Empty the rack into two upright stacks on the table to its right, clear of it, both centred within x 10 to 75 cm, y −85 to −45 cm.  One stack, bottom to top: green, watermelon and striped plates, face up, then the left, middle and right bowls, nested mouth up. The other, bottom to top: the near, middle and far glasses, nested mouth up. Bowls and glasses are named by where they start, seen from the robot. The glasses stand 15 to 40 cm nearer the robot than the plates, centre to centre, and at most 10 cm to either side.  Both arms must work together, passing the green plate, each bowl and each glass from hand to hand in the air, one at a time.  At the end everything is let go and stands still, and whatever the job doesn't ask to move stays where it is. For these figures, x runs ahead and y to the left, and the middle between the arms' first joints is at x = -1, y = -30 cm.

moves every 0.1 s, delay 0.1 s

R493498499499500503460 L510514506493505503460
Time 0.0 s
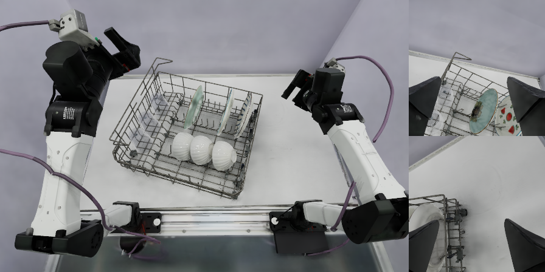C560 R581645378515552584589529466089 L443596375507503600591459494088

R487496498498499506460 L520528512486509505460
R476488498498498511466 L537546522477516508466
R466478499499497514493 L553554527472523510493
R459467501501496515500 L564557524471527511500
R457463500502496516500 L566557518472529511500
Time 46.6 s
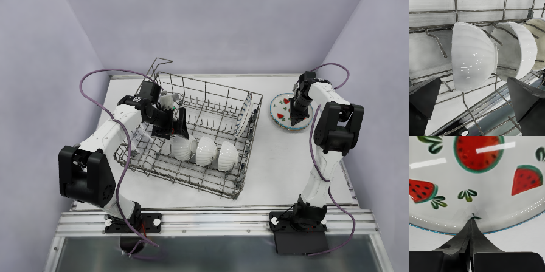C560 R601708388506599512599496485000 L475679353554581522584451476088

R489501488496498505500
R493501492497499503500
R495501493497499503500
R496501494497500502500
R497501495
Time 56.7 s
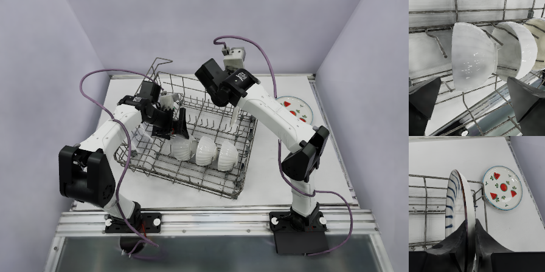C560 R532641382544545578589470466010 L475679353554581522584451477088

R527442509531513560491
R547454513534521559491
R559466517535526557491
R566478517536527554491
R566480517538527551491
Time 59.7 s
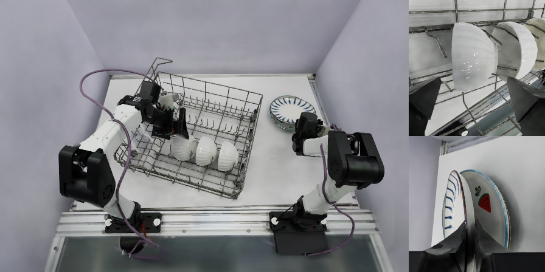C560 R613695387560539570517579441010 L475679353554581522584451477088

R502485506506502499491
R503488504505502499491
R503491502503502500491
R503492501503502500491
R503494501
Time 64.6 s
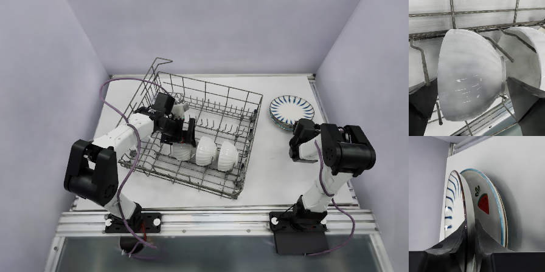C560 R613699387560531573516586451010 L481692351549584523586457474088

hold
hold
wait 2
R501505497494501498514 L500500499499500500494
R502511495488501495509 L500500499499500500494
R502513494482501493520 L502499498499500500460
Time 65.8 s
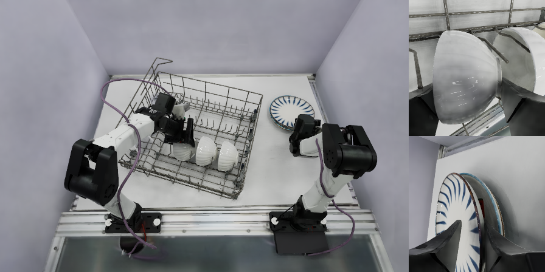C560 R615700388564537568519578440030 L482691351551583522585454474065

R500501489479498490500 L495489497498501499490
R502494486483497492500 L493485497498501498490
R506491479487497493500 L494480497497502494490
R510492473490497494500 L494475498497502490490
R513503462488498496500 L496473500497502486490
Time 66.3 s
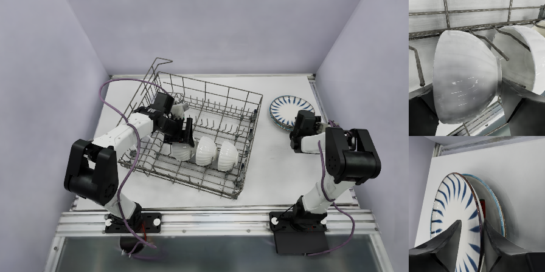C560 R615696387565538566525571434030 L481691351553582520584452475065

R515514453486498497500 L499471501498503482490
R509515458483497498500 L501471502498503480490
R501514464480495498500 L502472504498503478490
R488515475472486500506 L500475505498502477490
R478521479463479501506 L499477506498501477460
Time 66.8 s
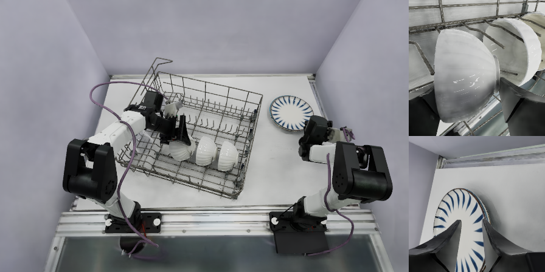C560 R620690378566536566526572435030 L479687350566574515575437478063

R464522491456468502505 L498484505498500482460
R453518502454460502500 L501488502497501485460
R441515503452453504500 L503488500499501488490
R434516495451449505500 L504488500500502491490
R427515482451446506500 L505488499501502492490
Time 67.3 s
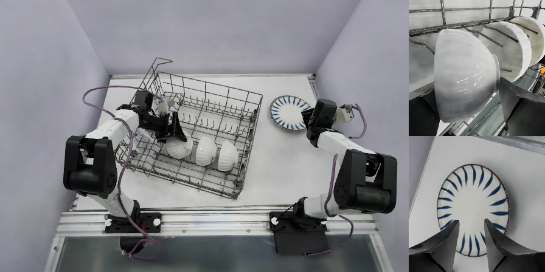C560 R610682386542553574548556432035 L477686352574566514567428484062

R423513470451444507500 L505488499501502493490
R422502456455444509500 L505488499501502493490
R422491448458444511500 L505488499501502493490
R425481437462445513500 L505489499501502493490
R427474430464446515500 L505490499501502494490
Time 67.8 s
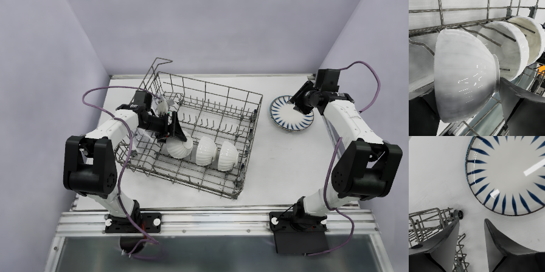C560 R587670390497575566578543455035 L477685352576564514565426484062

R432469426468450516500 L504492500501501496490
R436464425472453516500 L503494500
R450471437478463512500 L502496501
R463477450484472508500 L501497501
R477494458485482505500 L500497501
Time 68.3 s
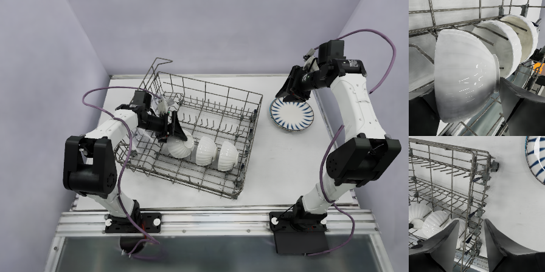C560 R568650381459579546586550490035 L478684352579560513562423483062

R486505463484487503500 L500498501
R490512466484490502500 L500498501
R491512469485491501500 L500498501
R492510471487492501500 L500498501
R492509472487493501500 L500498501
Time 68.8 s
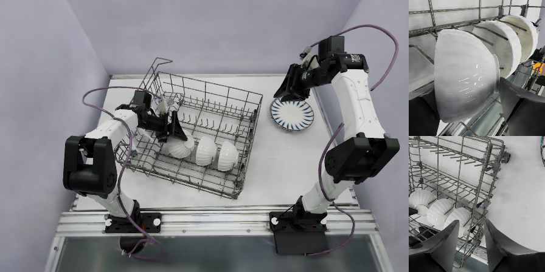C560 R566648379454579541585552495035 L478684352579560513562423483062

R493508473488494501500 L500498501
R494508476488495500500 L499498501
R496507478489497500500 L499498501
R499505482491499500500 L499498501
R500504485493500500500
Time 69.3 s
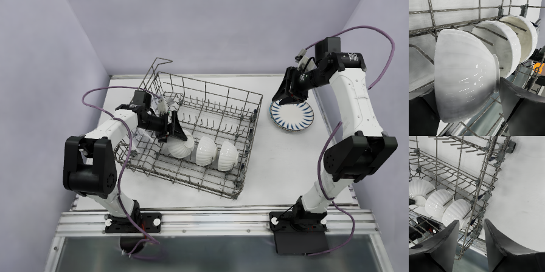C560 R564649375451581534585552498035 L478683352579560513562423483062

R501503489495501500500
R501502493497501500500
R501501496
R501500498
hold
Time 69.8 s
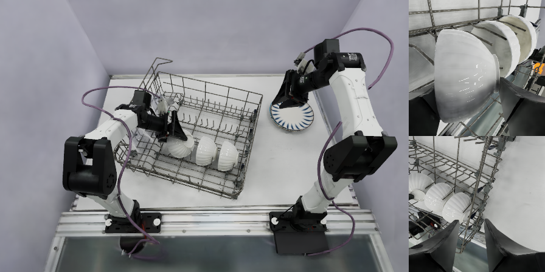C560 R564650372451582529585552496035 L478683352579560514562423482062

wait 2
L502498499499501497490
L503496497498501493490
L503492496497501491490
R500498500 L502488494495501490490
R500498500 L500484493494501490490
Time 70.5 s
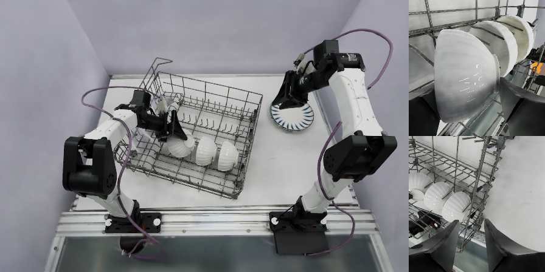C560 R564650372451582529585552495035 L478682352580558513560422482062

R500498501 L499480492493501491490
R501498502 L498473491494501495490
R501499503 L498469490495502499490
R500500503 L500465489504506505490
R500500502 L501464488512511509490
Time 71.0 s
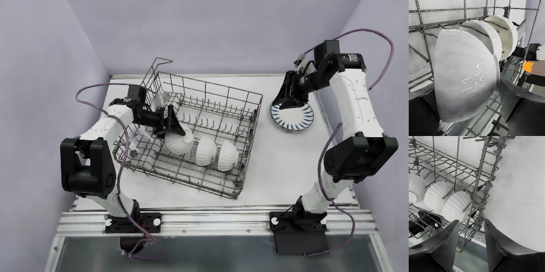C560 R564650371451582529585552495035 L477674353582555513557419485062

R500500502 L504470485524519513490
L509478482533526516490
R496500500500499500500 L512486477537532517490
R491500498499497500500 L512489477540534517490
R483500496500495500500 L510487480542535517490
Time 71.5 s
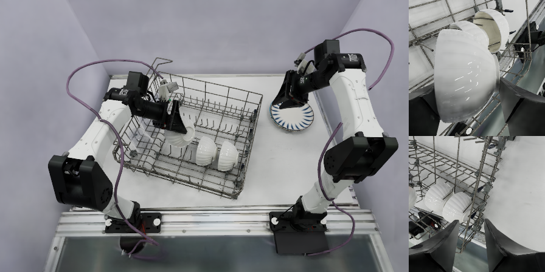C560 R563650372451582530585552495035 L480660349579560514557438446062

R475500493500492500500 L509485483544534516490
R470500491499490500500 L509483488546534516490
R470500489499490500500 L511482493548534515490
R471500489499490500500 L518486504551533514490
R471500488500491500500 L525491514552532513490
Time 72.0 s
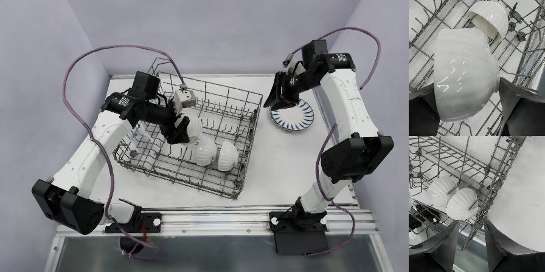C560 R554650369448582525585553504035 L485652341576563515530486406062

R471500487500490500500 L535500523554531512490
R471500487499490500500 L542508530554530511490
R472500486499491500500 L547515528554528511490
R473500486499491500500 L550513525554527510490
R473500485499491500500 L553509518554527508490
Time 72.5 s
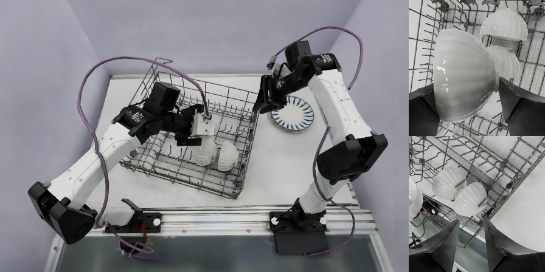C560 R543649364445582518584553514035 L498651343577562519489541409062

R473500485500490500500 L554506512553526507490
R477500487500492500500 L545509504542521505490
R482500489500493500500 L535514498530516504490
R489500493500496500500 L521512502519508503490
R495500497 L512508508513503502490
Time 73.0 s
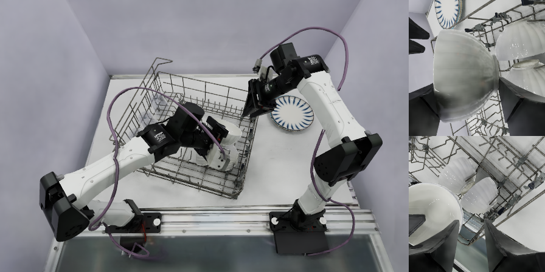C560 R535649359444582512582553523035 L514655339579558519461572442062

R497500498 L508505511510500501490
R498500499 L506506511508499500490
R498500499 L506507510507499500490
R498500499 L506508509506499501490
R498500499 L505507508505499501490
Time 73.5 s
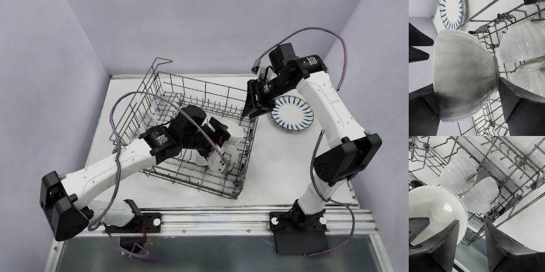C560 R534649359444582512582553524035 L516656340579557521459575448062

R498500499 L505504506504499500490
L503501504
L502499502
L501498501
hold
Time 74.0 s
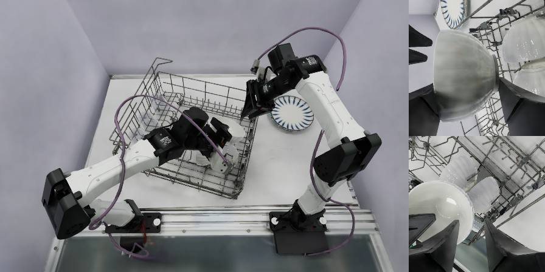C560 R534649359444582511581553524035 L517657342579557524460577451062

hold
hold
hold
R496506502502502500500
R492512504505505500500
R490519498505505499500
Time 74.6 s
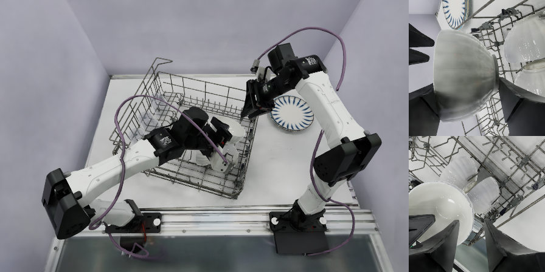C560 R533650359444582512581553524035 L517657342579556524460577451062

R490521492505505498500
R492516491504505498500
R494514492504504498500
R497511495502504499500
R499511496501503499500
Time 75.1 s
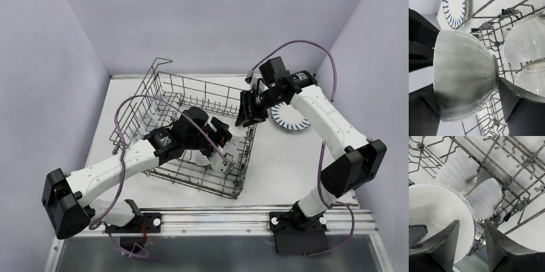C560 R529657354446583515583550523035 L517657342579556524460577451062

R500508497
R501507498
R501505498501501499491
R502504498501501499492
R502503499501501499488
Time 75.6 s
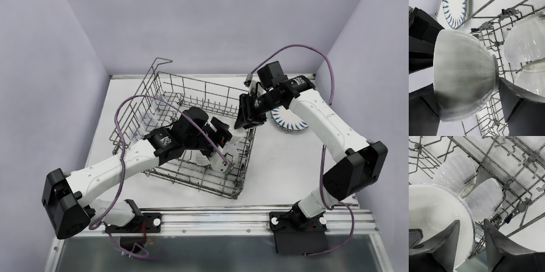C560 R529659353446583516583550523031 L517657342579556524460577451062

R502504498500501499494
R502504498500501499490
R501504498500501499494
R501504498500501499480
R500502500501501499483
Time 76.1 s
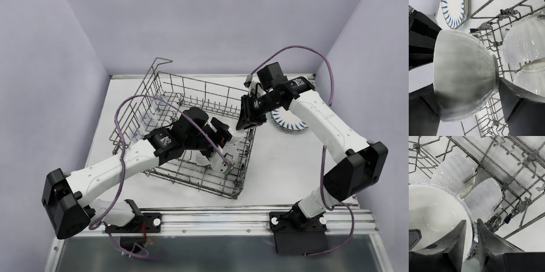C560 R529660352447583516584550522014 L517657342579557524459577451062

R500502500501501500490
hold
L500499500500500500527
L500498500500500500527
L498498499500500500526
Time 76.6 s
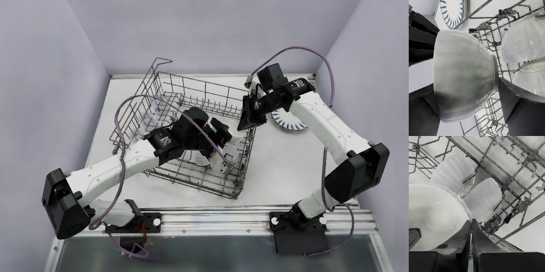C560 R529660352447583517584549522003 L517658342579557524459577450073

L497499497499500501500
R498498500499499501498 L491497492498500502500
R498498498 L485495487497499503500
R506497503499498500498 L476489480495497503500
R514495508499498499498 L469485474492495503500
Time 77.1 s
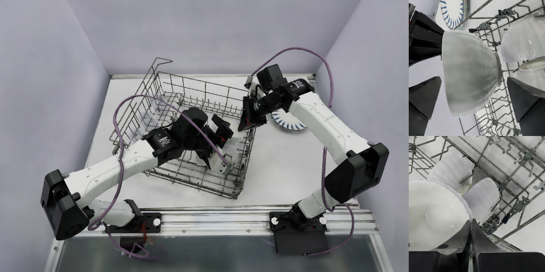C560 R529661352448584517585548522003 L516656341579557523459576450088

R537491518502505495498 L468489478484487502500
R557487528504512491498 L470496484476480501500
R576484534508520487498 L474512496467470502500
R587481534510525483498 L476525502459463503500
R589482536512527481498 L477532507456458504500
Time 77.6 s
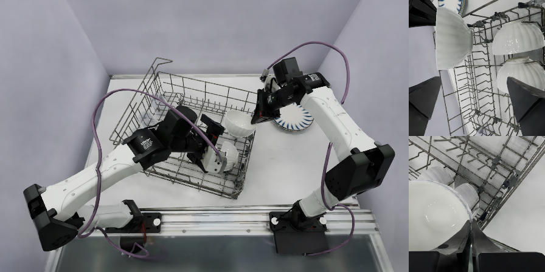C560 R545659361458587527591541511003 L509650335578558524471568432088

R590479537513528481498 L478534510455455504500
R589479543514528481498 L477533510456452503500
R589481547514528481498 L476529509457451503500
R585492554514526482498 L477526508459449502500
R582504560513524483498 L478524507461449502500
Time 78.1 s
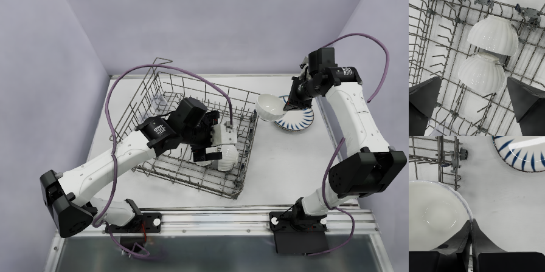C560 R576655374489588547596522482003 L506658337566570526510526404088

R578523561511522485498 L479523507462448503500
R576532561510521485498 L479522506463447503500
R574538555510519486498 L481520508465446503500
R573545547508519487498 L481520508467445503500
R562550535505515490498 L482520510471447504500
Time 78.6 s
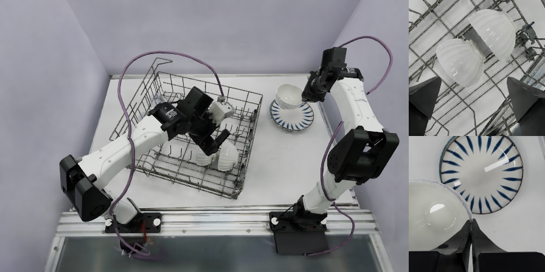C560 R601667392514583553591511460003 L504664340552580528561488421088

R553550527503512492498 L483519512474449505500
R535541516501508494498 L485523513481457507500
R522532508499505496498 L487527513487465509500
R514518505500503497498 L487530506493479511500
R512508505501502497498 L488530500496489512500
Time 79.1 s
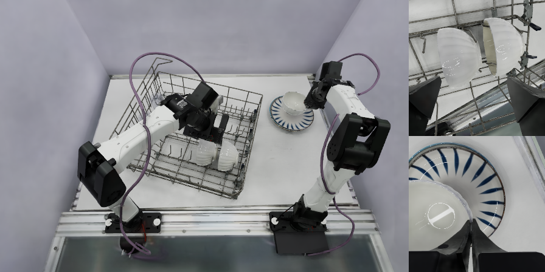C560 R613685397523584549586505450003 L504670344538588529589474462088

R512504505501502497498 L487523499498494511500
R512503504501502497498 L487519497498496509500
R511504503500502497498 L488517497498497508500
R511504503500502497498 L488516497498497508500
R511504502500502497498 L488515497498497508500
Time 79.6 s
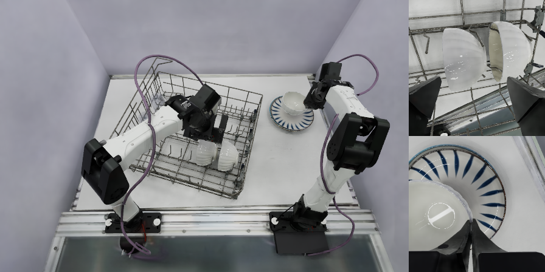C560 R614686398524583550586506450003 L504673345534589530591476467088

R509502501 L488515497498497508500
R506500501 L490514497498498507500
R502498501 L492510496498498505500
L494505496498499503500
L496501497
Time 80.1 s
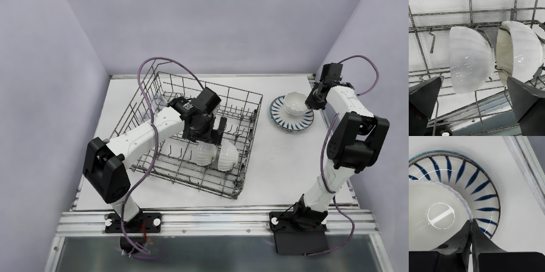C560 R616687399527583550585504448003 L502676345528591530593481470088

L497499497
L498499498
hold
hold
hold
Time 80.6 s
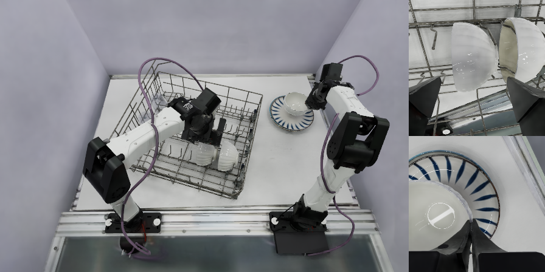C560 R617687399527583550585503448003 L501677344526592529594482470088

L501498500
L501498501
L501498501
L501498500
L501498501
L501498501
R500501502502496500498 L502502503502498501500
R500504504504492499498 L503505504503496503500
R499507503503493500498 L504511504503497504500
R499511500502496500498 L506516503504498506500
R500510499 L506520503503499506500
R501510500 L506522503503499505500
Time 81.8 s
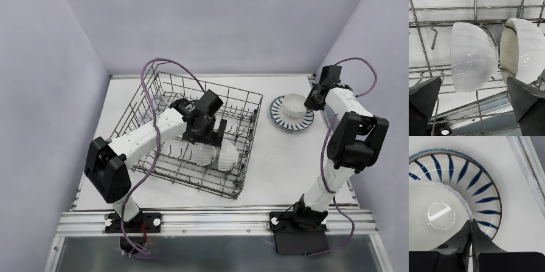C560 R616689399525582552588503453003 L501678344523592530595486471088

R501511499 L506522504503500504500
R500511499 L506521505503500503500
R500510498500499501498 L505521506503500502500
R500508498 L503521505
R500507498 L501520504
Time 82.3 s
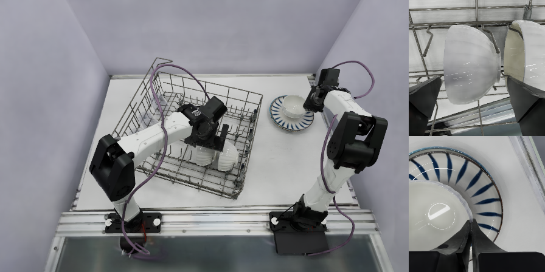C560 R616692399525581552588503453003 L502685344520593530595489471088

R500506498 L501518503502499501500
R500507498 L506512504502501499500
R500507498 L510507504501502497500
R500507498 L507506506500503489500
R500506498 L504507506497504482500
